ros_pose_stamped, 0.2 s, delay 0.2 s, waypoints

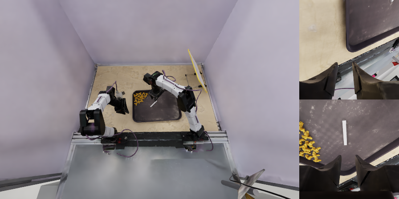R 292 -9 100, 2 -15 -99, -70 -71 9, 30. L 188 219 86, 0 -51 -86, 4 -86 51, 32. Camera -153 43 962, 45 -1 -89, -3 -100 0
right_pose: {position: {x: 0.2918, y: -0.0090, z: 0.1005}, orientation: {x: 0.923, y: -0.377, z: 0.036, w: 0.066}}
right_gripper: {position: 0.0295}
left_pose: {position: {x: 0.1883, y: 0.2185, z: 0.0858}, orientation: {x: 0.964, y: 0.022, z: -0.004, w: 0.266}}
left_gripper: {position: 0.0317}

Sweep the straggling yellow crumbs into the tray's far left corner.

right_pose: {position: {x: 0.2901, y: -0.0105, z: 0.1166}, orientation: {x: 0.921, y: -0.385, z: 0.044, w: 0.047}}
right_gripper: {position: 0.0304}
left_pose: {position: {x: 0.1871, y: 0.2191, z: 0.0957}, orientation: {x: 0.963, y: 0.013, z: 0.000, w: 0.271}}
